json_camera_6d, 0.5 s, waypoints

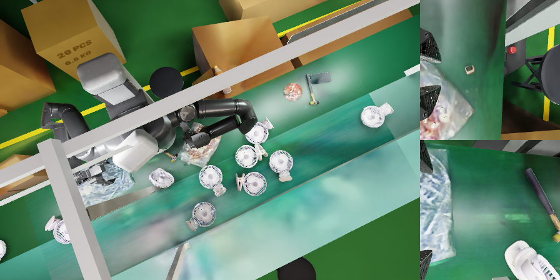R -582 186 1246, 31 -2 95, 42 90 -12, 92. L -144 -52 1403, -16 -22 96, 90 -44 5, 28. Camera 1441, 0 -13 -99
{"right": {"position": [-0.582, 0.186, 1.246], "rotation": [0.853, -0.434, -0.291, 0.417, 0.901, -0.121], "gripper": 0.092}, "left": {"position": [-0.144, -0.052, 1.403], "rotation": [-0.414, -0.870, -0.269, 0.895, -0.442, 0.050], "gripper": 0.028}}

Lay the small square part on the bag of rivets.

{"right": {"position": [-0.582, 0.185, 1.246], "rotation": [0.852, -0.434, -0.292, 0.418, 0.901, -0.121], "gripper": 0.092}, "left": {"position": [-0.161, -0.072, 1.406], "rotation": [-0.361, -0.886, -0.290, 0.918, -0.392, 0.055], "gripper": 0.029}}
